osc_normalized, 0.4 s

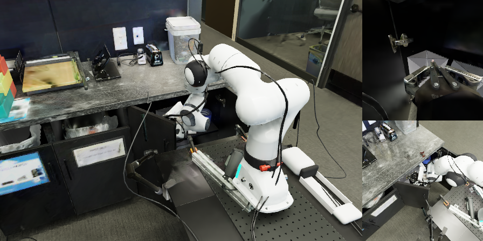R 725 219 185, 72 65 -23, 68 -73 6, 6. Camera -589 482 1097, 78 -25 -57, -30 -95 0

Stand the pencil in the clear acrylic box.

[0.000, 0.001, 0.003, 0.000, 0.000, 0.000, 1.00]
